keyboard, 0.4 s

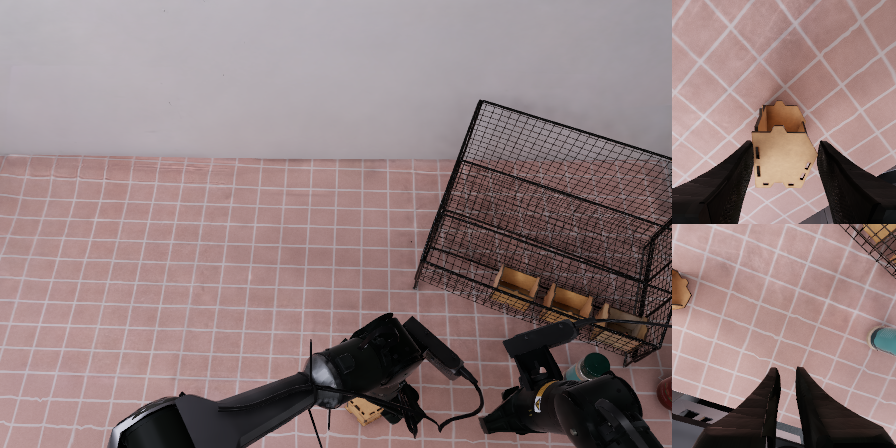R 243 810 161, -6 98 19, 95 0 32, 13. L 62 867 189, -1 100 -1, 71 0 -70, 50. Camera 939, 0 88 47, 100 -1 0

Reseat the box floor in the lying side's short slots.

L> f3 x11
